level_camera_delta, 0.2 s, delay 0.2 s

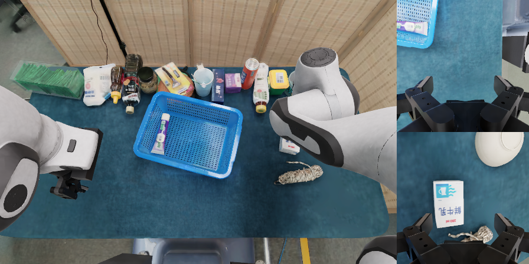R 356 703 306, 30 95 -8, 92 -31 -23, 85. L -263 529 117, -1 100 0, -7 0 -100, 85. Camera 843, 0 93 37, 100 0 0

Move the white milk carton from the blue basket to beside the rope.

done
